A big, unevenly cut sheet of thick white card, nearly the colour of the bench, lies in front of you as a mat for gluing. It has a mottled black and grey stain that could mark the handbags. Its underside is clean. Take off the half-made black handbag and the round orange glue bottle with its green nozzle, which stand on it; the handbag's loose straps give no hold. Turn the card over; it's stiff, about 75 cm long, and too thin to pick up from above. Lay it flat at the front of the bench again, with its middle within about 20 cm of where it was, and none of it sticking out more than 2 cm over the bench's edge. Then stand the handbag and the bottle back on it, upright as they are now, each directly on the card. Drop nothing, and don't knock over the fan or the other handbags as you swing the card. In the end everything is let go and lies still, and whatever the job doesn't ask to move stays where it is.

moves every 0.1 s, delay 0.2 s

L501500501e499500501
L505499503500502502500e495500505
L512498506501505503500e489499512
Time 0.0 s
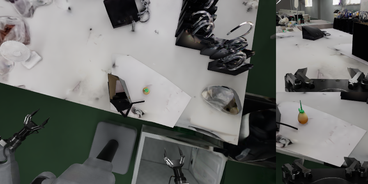C585 R557725179489559580599501513088e517694044 L348723236559527577580499440088e320701091

L518496510501509505500e483498519
L523496512501511507500e479497526
L526495514502512508500e476496531
L531494515502514509500e474493537
L535493516502517511500e472491545
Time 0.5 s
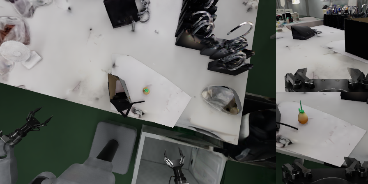C585 R557725179489559580599501513088e517694044 L355721240565531569571506430088e313700099

L539493516503518513500e472488551
L541493516504518515500e474484555
L543493514504520516500e476480560
L545492513505521518500e480475565
L545492512506521519500e485471568
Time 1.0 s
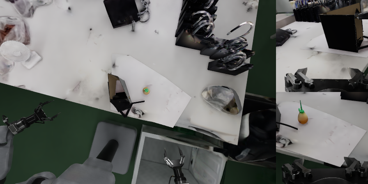C585 R557725179489559580599501513088e517694044 L374719247575544549543523413088e301693123

L546491510507521520500e491466569
L544492509508521521500e497461570
L544491508509521522500e505457570
L543491507510521523500e513454570
L543491506510521523500e521451567
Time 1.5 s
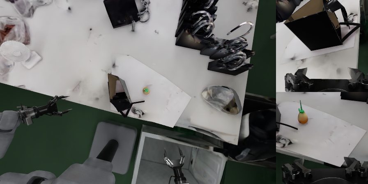C585 R557725179489559580599501513088e517694044 L396715252569566528497541409088e296676157

L542491505511520523500e528447562
L539490505513519524500e535444555
L538490503513518524500e542445550
L537490503514517524500e548446543
L536489503514517523500e552447536
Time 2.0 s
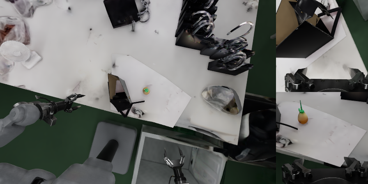C585 R557725179489559580599501513088e517694044 L416711255546586522448546428088e309651188

L536489501514517522500e555450528
L534490500515515521500e557453521
L533491498515514520500e558457515
L531491498514514519500e557461509
L530491497513513517500e556466504
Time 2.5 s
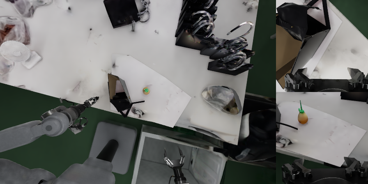C585 R557725179489559580599501513088e517694044 L434705256518591536415533458088e335626204

L527492497513511516500e553470500
L525493496512510514500e550475497
L523494496511509512500e545479495
L520495497510508511500e540483494
L516496497508506509500e535487494
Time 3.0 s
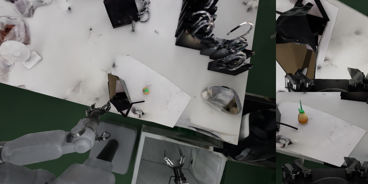C585 R557725179489559580599501513088e517694044 L448701255503584554402514484088e362611206

L513497498507504507500e527490494
L509497499505503505500e520493495
L505498499503502503500e511496497
L502498501e504498499
hold
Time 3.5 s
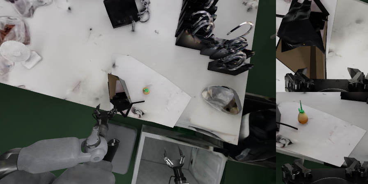C585 R557725179489559580599501513088e517694044 L455700253498577563400502494088e376606203

hold
hold
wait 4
L499506506500500500461
L499513511500500500461
L498523517499499500472
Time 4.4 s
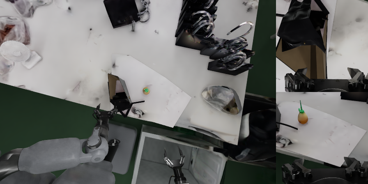C585 R557725179489559580599501513088e517694044 L456700254498576564400502494084e377606203

L498528521499499500491
L497521516
L497519514
L500519515
L498521514
